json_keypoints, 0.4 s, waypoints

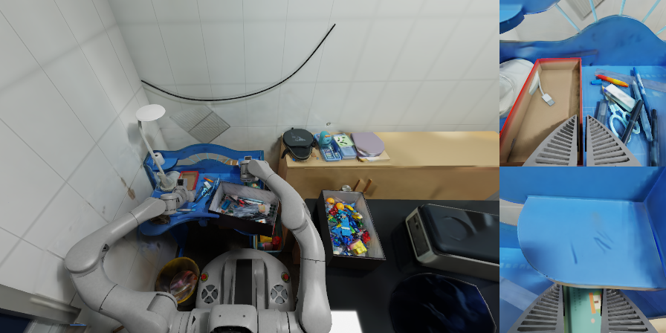R 749 -39 64, 55 -2 -84, 3 -100 5, 58. L 666 304 45, 71 -2 -71, -2 -100 0, 11. Camera -73 -59 1041, 69 2 -73, 0 -100 -2
{"right": {"points": [683.8, -36.1, 164.0, 748.2, 0.3, 61.8, 750.6, -77.4, 65.3]}, "left": {"points": [580.7, 306.1, 130.0, 665.3, 288.7, 45.2, 665.8, 319.8, 45.0]}}

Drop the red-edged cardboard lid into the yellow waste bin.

{"right": {"points": [683.9, -36.1, 164.1, 748.2, 1.0, 61.8, 750.7, -78.2, 65.4]}, "left": {"points": [581.0, 306.8, 130.1, 665.6, 294.9, 45.2, 666.0, 314.9, 45.1]}}
